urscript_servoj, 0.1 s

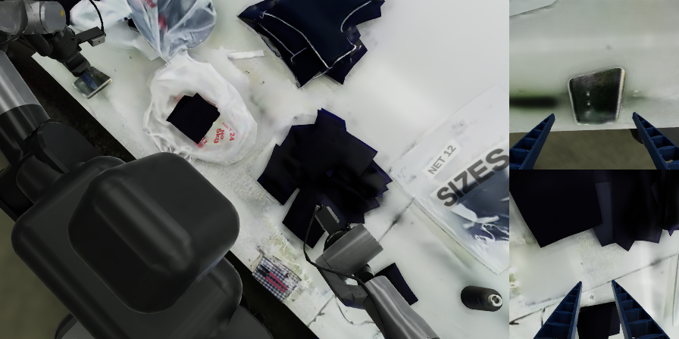R joints -72 -78 97 -125 132 -57 94, 327 -270 88, 26 -5 -97, 94 -20 26, 39. L joints -40 95 -95 -68 -42 -38 -47, 171 616 53, 0 0 -100, -2 -100 0, 100. Camera 110 -144 1150, 18 17 -97, 69 -72 0
servoj([-1.2633, -1.3664, 1.6927, -2.1771, 2.3021, -0.9869, 1.6453]) # right
rq_move(157) # right
servoj([-0.7010, 1.6585, -1.6615, -1.1946, -0.7373, -0.6659, -0.8240]) # left
rq_move(2) # left

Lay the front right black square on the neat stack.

servoj([-1.2241, -1.4655, 1.7227, -2.1922, 2.3348, -0.9122, 1.5988]) # right
rq_move(154) # right
rq_move(0) # left
